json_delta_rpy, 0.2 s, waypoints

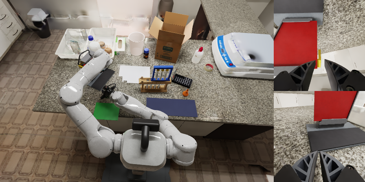R 482 352 42, 58 69 -43, 79 -61 7, 5. L 540 452 248, 27 66 -70, -92 39 1, 29. Camera -166 30 1079, 54 3 -84, 8 -100 1

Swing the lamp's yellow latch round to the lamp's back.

{"right": {"position": {"x": -1.0, "y": 6.5, "z": -2.1}, "rotation": {"roll": 1.4, "pitch": 1.6, "yaw": -0.9}, "grip": 0.04}, "left": {"position": {"x": 0.3, "y": -1.4, "z": 5.5}, "rotation": {"roll": -0.1, "pitch": -0.6, "yaw": 0.2}, "grip": 0.31}}
